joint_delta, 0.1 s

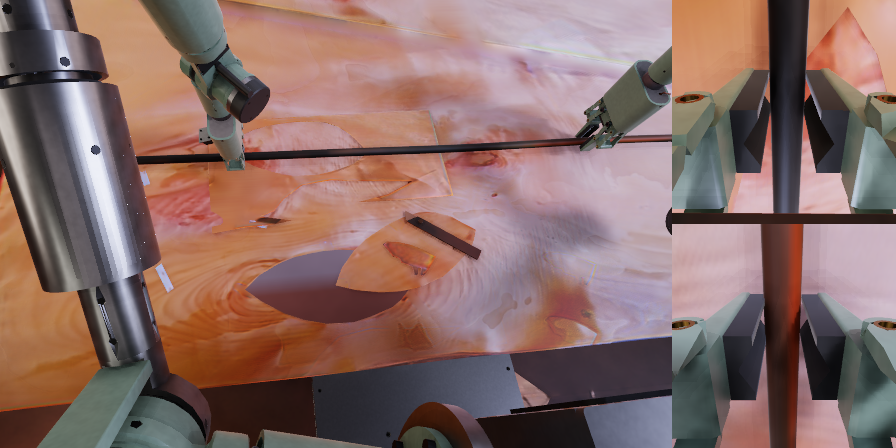R joints 142 -88 -64 -79 -10 124 80, 555 -371 25, 9 -1 -100, -100 1 -9, 17. L joints -40 66 87 -110 -129 6 -135, 559 389 31, 24 -1 -97, 97 -2 24, 17. Camera 38 296 755, 43 -11 -89, -11 -99 6

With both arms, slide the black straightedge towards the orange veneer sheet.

R498497502498498498506483 L501505504498496494497483
